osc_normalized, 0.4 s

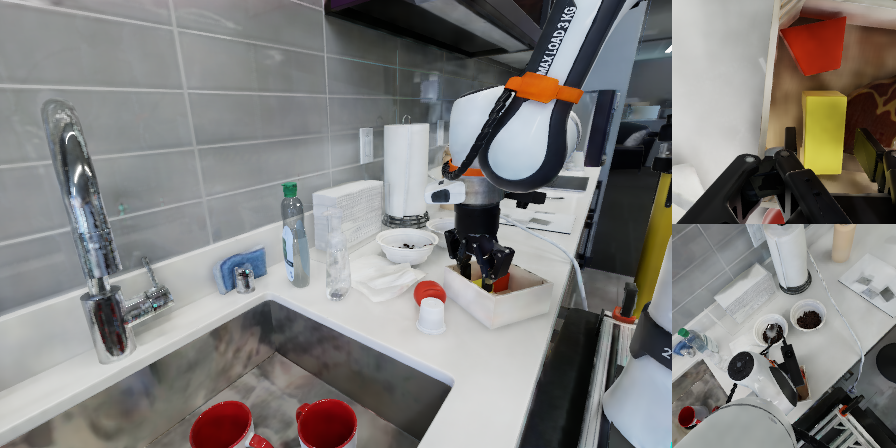R 279 -130 41, -5 -11 -99, -92 39 1, 44. Camera 97 456 353, 65 -70 -31, -74 -67 -4

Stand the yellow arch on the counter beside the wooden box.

[-0.004, 0.002, -0.027, 0.000, 0.000, 0.000, -0.05]
